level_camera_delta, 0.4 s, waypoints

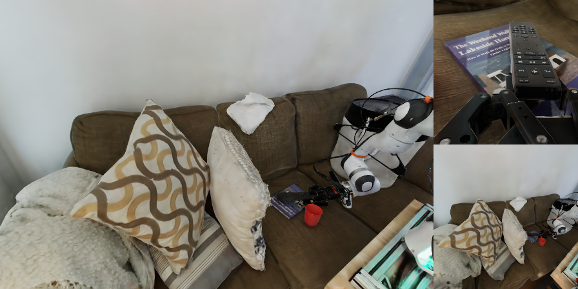R 540 842 792, -91 41 4, 5 0 100, 46. Camera 873, 4 55 83, 100 -7 0

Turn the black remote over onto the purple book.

R498498498500499501513
